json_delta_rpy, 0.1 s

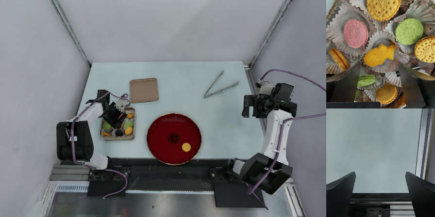R 254 -399 201, 56 0 -83, 1 -100 0, 85. L 275 303 49, 24 -24 -94, -68 -73 1, 66. Camera -169 6 959, 51 3 -86, 2 -100 -2

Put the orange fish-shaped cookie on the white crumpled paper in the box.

{"left": {"position": {"x": -2.1, "y": -3.0, "z": 10.4}, "rotation": {"roll": -0.3, "pitch": 0.8, "yaw": -0.4}, "grip": 0.83}}
